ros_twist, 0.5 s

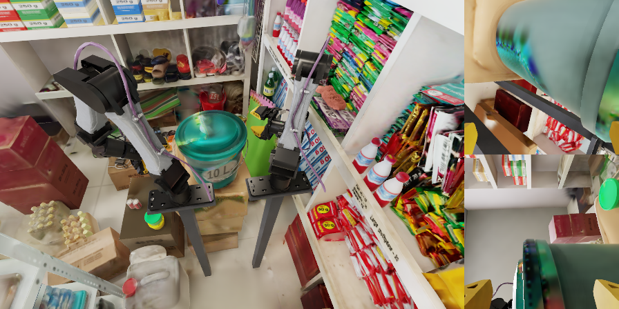R 297 -138 48, 64 76 -12, -8 -8 -99, 70. L 177 234 27, 25 -70 -66, 23 -62 75, 93. Camera -373 54 638, 64 -10 -76, -15 -99 0

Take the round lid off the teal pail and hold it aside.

right_twist: {linear: {x: 0.000, y: -0.001, z: 0.000}, angular: {x: 0.00, y: -0.01, z: -0.01}}
right_gripper: {position: 0.070}
left_twist: {linear: {x: 0.000, y: 0.000, z: 0.000}, angular: {x: 0.00, y: 0.00, z: 0.00}}
left_gripper: {position: 0.093}
